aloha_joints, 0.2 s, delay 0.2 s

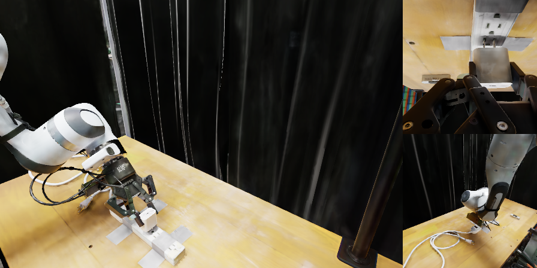R joints 52 51 -40 -121 -23 144 130, 523 -41 71, 0 -71 -70, 100 1 0, 42. Camera 277 -422 515, 71 56 -43, 62 -78 -1
[0.906, 0.885, -0.691, -2.113, -0.406, 2.520, 2.270, 0.48]

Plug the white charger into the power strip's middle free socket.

[0.897, 0.902, -0.682, -2.102, -0.399, 2.528, 2.272, 0.02]
